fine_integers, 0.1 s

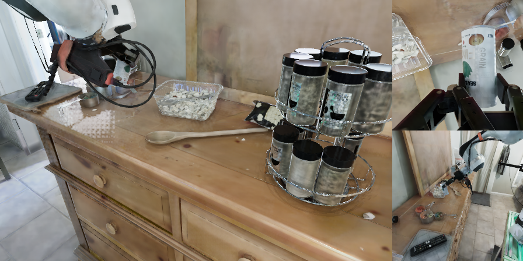R 595 86 160, 59 54 -60, -44 84 33, 40. Camera 271 -577 340, 57 66 -49, 75 -66 -2
59484,8564,15950,-3667,22582,6291,4050

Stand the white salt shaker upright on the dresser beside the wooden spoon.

57908,3607,14803,-4644,21134,5471,91
